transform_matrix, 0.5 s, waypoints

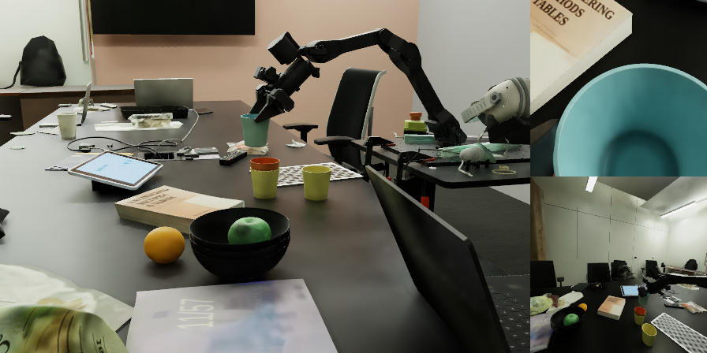R 599 45 211, 72 5 -69, 7 -100 0, 75. Camera 839 1375 400, -19 -95 -25, -98 20 0
matrix: 0.686 0.072 0.724 0.599 0.048 -0.997 0.054 0.045 0.726 -0.002 -0.687 0.211; gripper: 0.075

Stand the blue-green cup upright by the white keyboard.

matrix: 0.683 -0.020 0.730 0.629 -0.015 -1.000 -0.013 -0.010 0.730 -0.002 -0.683 0.160; gripper: 0.070
